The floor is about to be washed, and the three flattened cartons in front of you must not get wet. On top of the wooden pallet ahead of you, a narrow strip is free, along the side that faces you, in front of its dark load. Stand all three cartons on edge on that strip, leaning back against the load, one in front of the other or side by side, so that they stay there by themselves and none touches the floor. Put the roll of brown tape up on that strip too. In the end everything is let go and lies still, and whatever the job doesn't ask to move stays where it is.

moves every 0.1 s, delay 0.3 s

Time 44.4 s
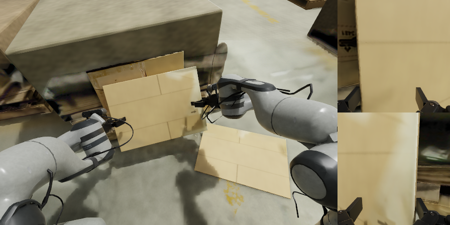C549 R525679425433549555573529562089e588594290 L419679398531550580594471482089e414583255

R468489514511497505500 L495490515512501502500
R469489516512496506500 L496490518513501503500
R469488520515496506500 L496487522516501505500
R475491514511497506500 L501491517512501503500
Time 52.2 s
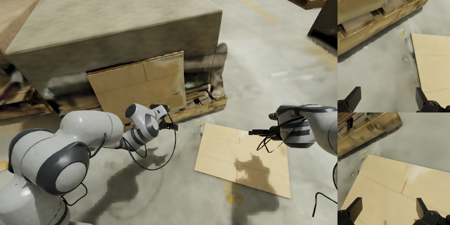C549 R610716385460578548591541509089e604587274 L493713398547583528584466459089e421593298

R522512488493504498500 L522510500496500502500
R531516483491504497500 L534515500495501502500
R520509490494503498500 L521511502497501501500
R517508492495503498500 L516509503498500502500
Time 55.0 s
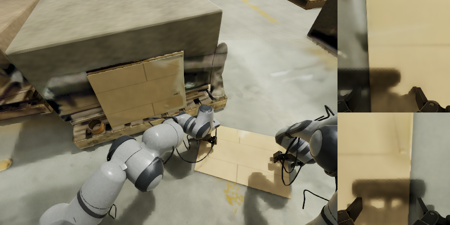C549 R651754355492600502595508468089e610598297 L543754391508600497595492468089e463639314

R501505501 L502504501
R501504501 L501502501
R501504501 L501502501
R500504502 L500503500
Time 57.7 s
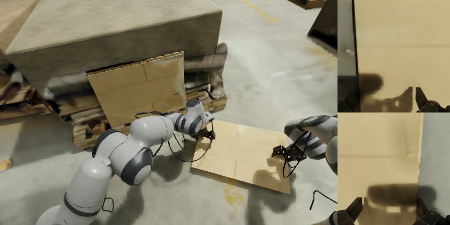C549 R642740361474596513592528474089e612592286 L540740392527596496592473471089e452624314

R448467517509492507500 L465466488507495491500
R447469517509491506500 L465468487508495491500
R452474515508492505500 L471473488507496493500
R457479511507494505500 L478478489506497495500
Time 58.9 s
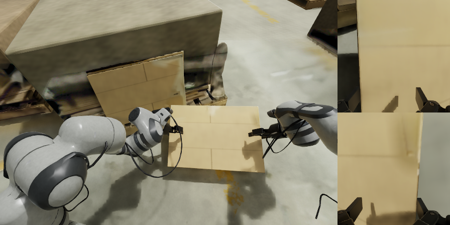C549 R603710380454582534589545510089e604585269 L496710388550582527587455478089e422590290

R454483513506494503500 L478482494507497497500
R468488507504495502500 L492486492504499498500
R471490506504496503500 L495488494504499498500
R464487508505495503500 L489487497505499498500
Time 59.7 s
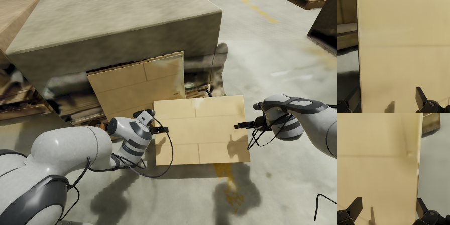C549 R583700390449575541586543528089e600585268 L476700387548576545588457479089e418585275

R455485513507494503500 L481483498508498498500
R468491507504496502500 L493488497505500498500
R470492506504496503500 L496490498505501498500
R464488509506494503500 L490488500507500499500
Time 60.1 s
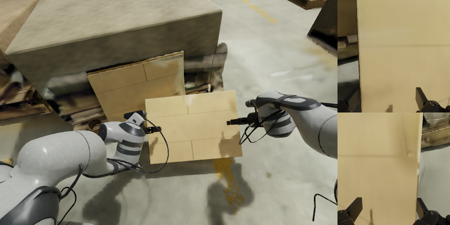C549 R573696396446571545584542536089e599585270 L466696387545571553589459480089e417584268

R454485513507494504500 L481484500509498499500
R468492507504496503500 L494489499506500498500
R470493506505496503500 L496491500505501498500
R464488509507495503500 L490488503507500499500
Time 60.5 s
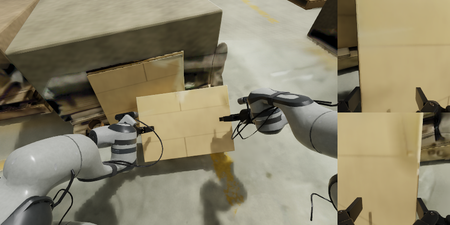C549 R563692401442566548581539543089e597586272 L457692388542567561590462480089e415583263

R455485513508494503500 L482484503509498500500
R468492507504496502500 L495490500507500499500
R470492507504496503500 L496491502506501499500
R464489509507495503500 L490489505508500500500
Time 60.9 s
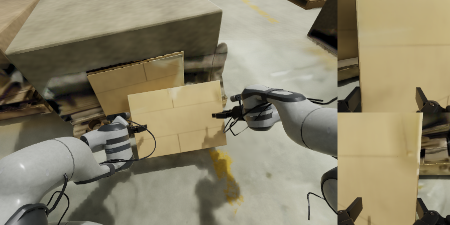C549 R553688407439560552579536550089e596587276 L447689389539562568591464480089e415583258

R455486513509495504500 L482485506510499500500
R468493507505496503500 L495491503507501499500
R470492507505496503500 L496491505507501500500
R465488510507495503500 L491489508509500501500
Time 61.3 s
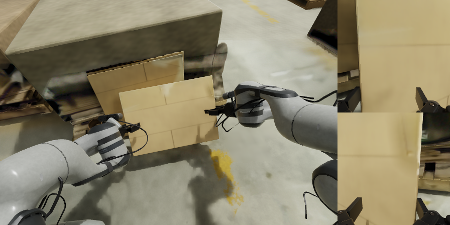C549 R543685412436554555576533556089e594588280 L438685391536555575592468480089e415583254

R456486514509495504500 L483486510511499501500
R469493507506497503500 L495492505507501500500
R470492508506497503500 L496491507507501501500
R465488511508496503500 L491488511509501502500
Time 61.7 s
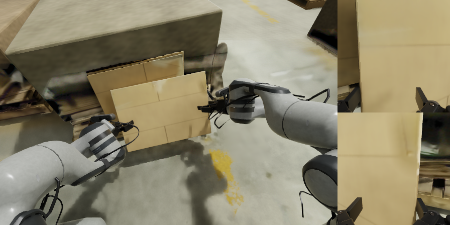C549 R534681419433547557573528562089e592591284 L429682394532547582594472479089e416584252

R457486516510495504500 L483487514511500502500
R469494508506496503500 L495493509507501501500
R472492509507497504500 L498493511507501501500
R467487513509496504500 L492489516510501502500
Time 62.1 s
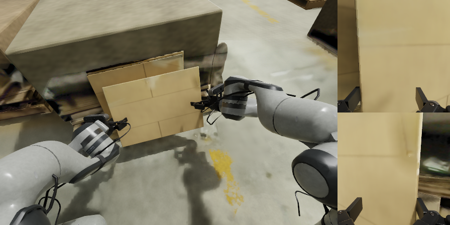C549 R526678424431540560571524566089e590593289 L422678397530540587595476479089e417584252

R459487517511496505500 L485489520512501503500
R470494509507497503500 L495495513508502502500
R474492511507498503500 L499493516508502502500
R471488517510497504500 L496490522510502503500
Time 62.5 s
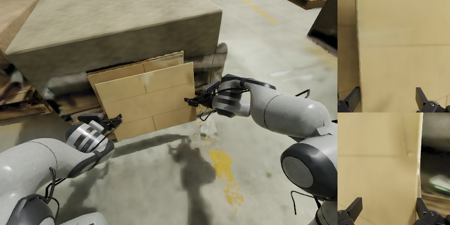C549 R516675433428529563569518571089e587598296 L413675403526529592596483478089e416584256

R465490521511497505500 L490492527511501503500
R474497511506497503500 L498498517506502501500
R482498508503497501500 L506500514504502501500
R483497508503497501500 L507500515503502501500
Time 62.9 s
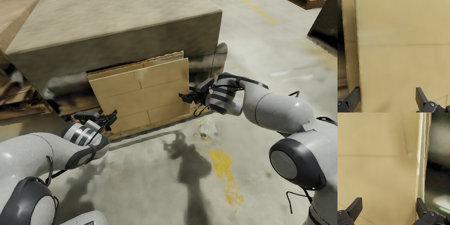C549 R508672441427518565568511573089e585603303 L405672410525518595597489477089e413583263

R481503510503498501500 L505504518503502500500
R481504507502498501500 L505504516502502501500
R484498502 L508500509502503501500
R486498499 L510500506
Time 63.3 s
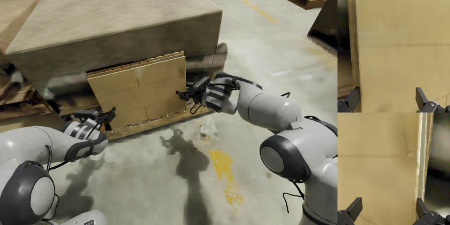C549 R505673448426514566567508574089e583609308 L402673416524514596597492477089e409584270

R486502498501497500500 L510503505
R486503499501497500500 L510505507
R486502499501497501500 L510504507
R487500497 L511501505
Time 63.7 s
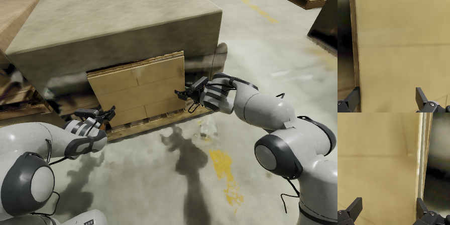C549 R503675451426513566567508573089e581613311 L401675420525513596597493476089e406584275

R487500496 L511501503
R487501496 L511502503
R488500495 L511501503
R489500494 L512500502
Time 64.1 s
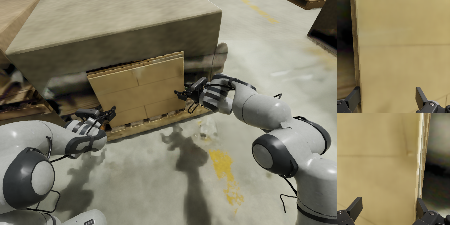C549 R503677453426512566567508574089e581615313 L400677421525513596597493476089e405585278

R489500493 L513498501
R489500493 L513498501
R489500493 L513498501
R489500493 L513498501
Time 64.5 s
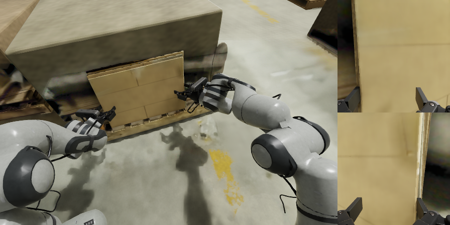C549 R502677454426512566567508574089e581615313 L400677422525512596597493476089e404585279

R489500493 L513498501
R489500493 L513498501
R494501495 L508499499
R500501497 L503499498
R508500497 L495498493
R516499498 L488498488
R522493487 L489495475
R522491475 L498493466
R514493475 L503493472
R514490478 L501490474
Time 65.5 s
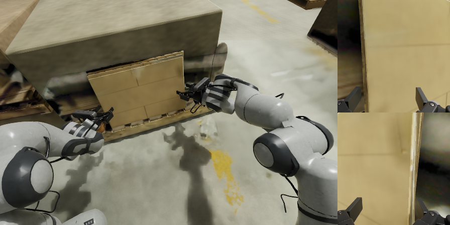C549 R507678453425512565566508575089e583614312 L397677419527512596596493474089e405585277

R515488476 L500489473
R516486476 L501489472
R516477475 L503480470
R515473474 L502474470
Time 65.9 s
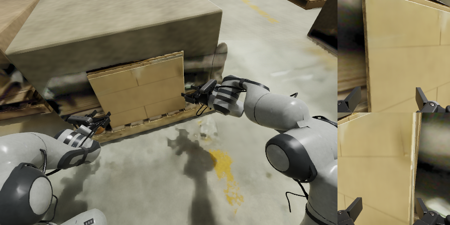C549 R513675445425512565566508575089e586607307 L397674409527512596596493474089e409583267

R517463471 L501464466
R517459472 L503462468
R508477484 L501479483
R502496495 L500496495
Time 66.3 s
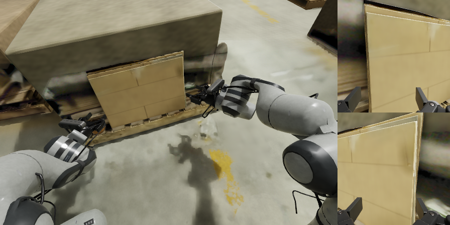C549 R520665434425511565566508575089e590597295 L397664395527512596596493474089e418585249

R498506501 L499506502
L498500501
R500496499
R501497499
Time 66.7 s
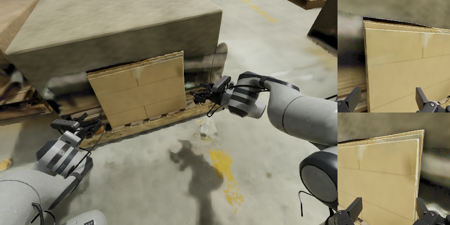C549 R523657428425512565566508575089e592591286 L397657389527512595596492474089e424588235

hold
hold
hold
hold
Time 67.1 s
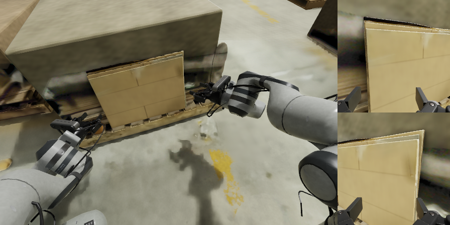C549 R523657428425512565566508575089e592591286 L397656389527512596596493474089e424588236

hold
hold
hold
hold
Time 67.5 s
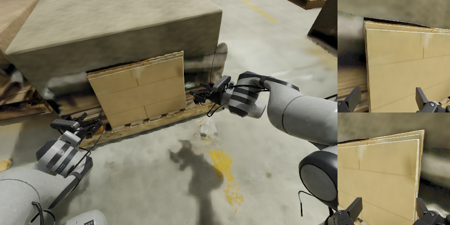C549 R523656428424512565565508575089e592591286 L397656389527512596596493474089e424588236

hold
hold
hold
hold
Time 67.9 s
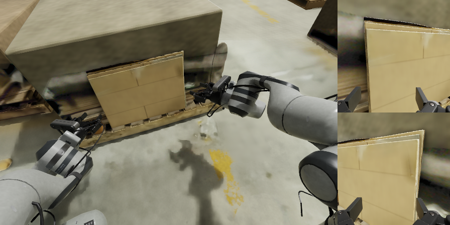C549 R523656428424512564565508575089e592591286 L397656389527512596596493474089e424588236

hold
hold
hold
hold
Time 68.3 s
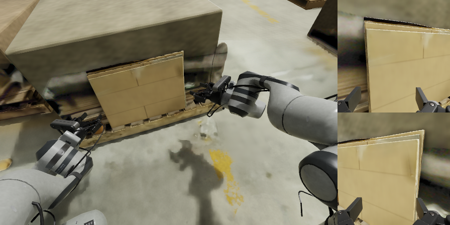C549 R523656428424512564565508575089e592591286 L397656389527512596596493474089e424588236

done
